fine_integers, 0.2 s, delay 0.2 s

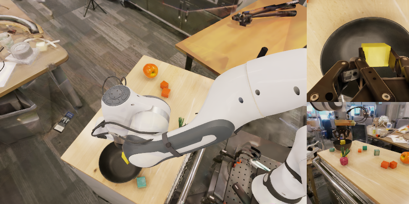R 556 177 83, -1 4 -100, -92 40 2, 40. Camera 345 392 815, 26 -52 -81, -89 -45 0
55639,17696,8262,-17161,26115,535,3987

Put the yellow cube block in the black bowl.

56536,17900,4658,-17683,25902,-4,46
